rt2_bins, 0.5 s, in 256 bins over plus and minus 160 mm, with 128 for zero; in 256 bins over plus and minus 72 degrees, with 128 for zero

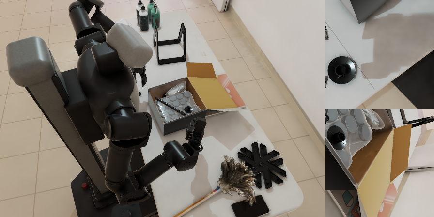R 395 -95 171, 55 72 -42, 75 -65 -12, 0. L 225 332 96, -7 -15 -99, -71 70 -6, 43. Camera -65 -655 1242, 25 53 -81, 91 -42 0

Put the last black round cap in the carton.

0 128 128 128 128 128 128 255 124 137 112 128 134 142 134
